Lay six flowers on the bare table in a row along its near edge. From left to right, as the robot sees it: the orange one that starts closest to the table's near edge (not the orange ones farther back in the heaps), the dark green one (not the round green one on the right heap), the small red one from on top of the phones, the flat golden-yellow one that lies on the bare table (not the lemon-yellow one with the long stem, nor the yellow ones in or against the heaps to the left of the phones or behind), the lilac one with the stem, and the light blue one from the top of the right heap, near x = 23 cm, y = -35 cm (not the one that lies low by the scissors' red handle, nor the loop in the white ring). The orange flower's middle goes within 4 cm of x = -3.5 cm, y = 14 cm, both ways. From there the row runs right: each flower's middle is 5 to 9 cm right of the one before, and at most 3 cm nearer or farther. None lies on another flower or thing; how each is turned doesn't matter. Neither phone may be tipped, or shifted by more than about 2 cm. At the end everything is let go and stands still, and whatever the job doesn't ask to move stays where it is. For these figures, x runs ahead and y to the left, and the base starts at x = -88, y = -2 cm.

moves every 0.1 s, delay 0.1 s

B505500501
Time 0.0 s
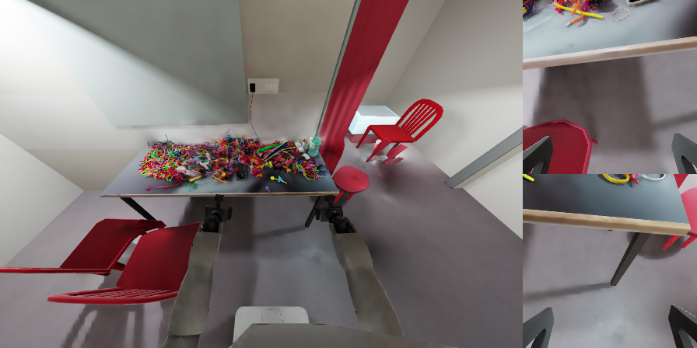C547 R589689359509563577599486500090e578655209 L440689361493563577599515497089e448655211 E500547

B510500501
B515500500
B518500500
B520500500
B520501500
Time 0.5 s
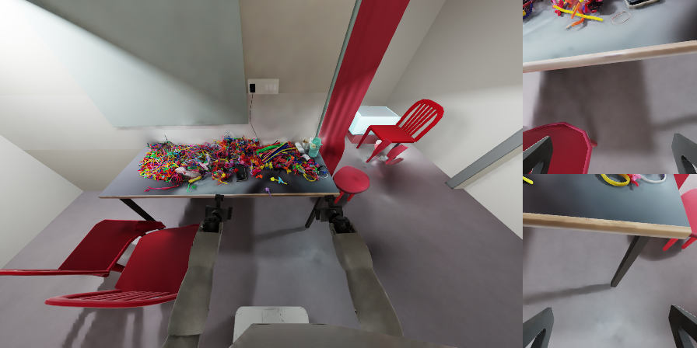C546 R588685358509563577599486500090e578651208 L439685359492563577599515497089e448651209 E500547

B520501500
B520501500
B520501500
B520501500
B520501500
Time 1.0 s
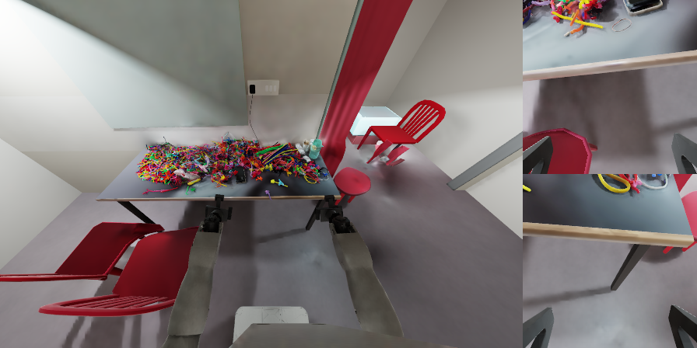C546 R588688358509563577599486500090e578654208 L439688359492563577599515497089e448654209 E500547

B520501500
B520501500
B520501500
B520502500
B520502500
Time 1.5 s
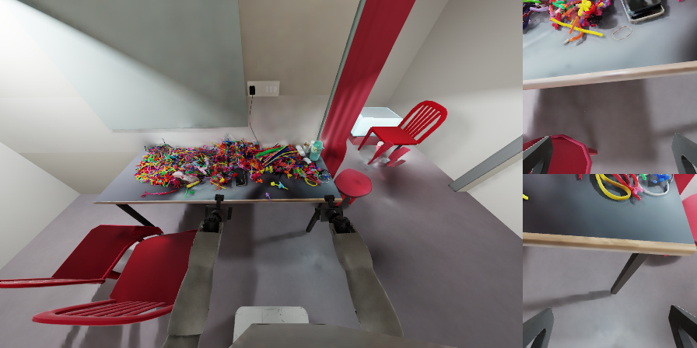C547 R591689363509563577599486501090e582655213 L442689364492563577599515498089e452655214 E500547

B519502500
B519502500
B519501500
B520501500
B520501500
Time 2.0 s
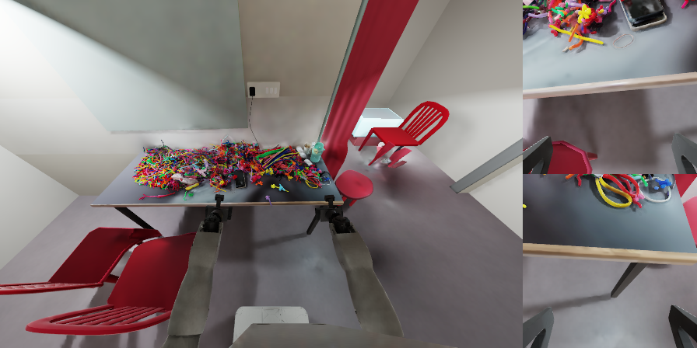C547 R591690360509563577599486500090e581655210 L442689361492563577599515498089e451655211 E500547

B520501500
B520502500
B520502500
B520502500
B520502500
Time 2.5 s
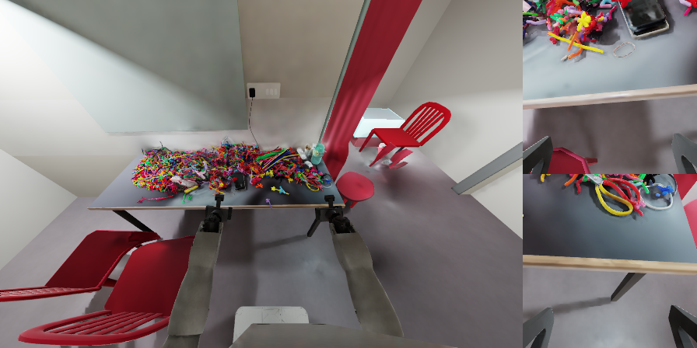C546 R592689361509563577599486500090e582654210 L443689362492563577599515497089e452654212 E500547

B520501500
B520501500
B520501500
B520501500
B520502500
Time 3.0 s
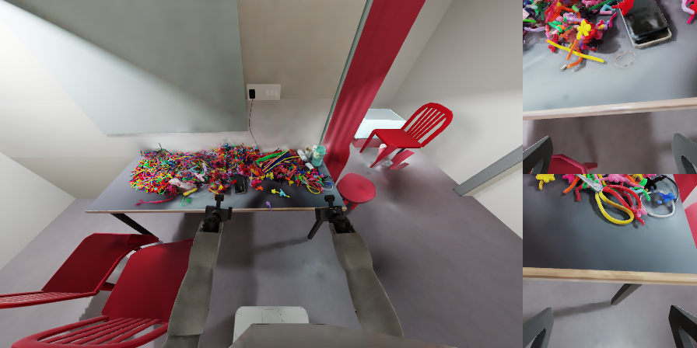C546 R591686361509563577599486500090e581652211 L442686362492563577599515497089e451652212 E500547

B520502500
B520502500
B520502500
B519501500
B519501500
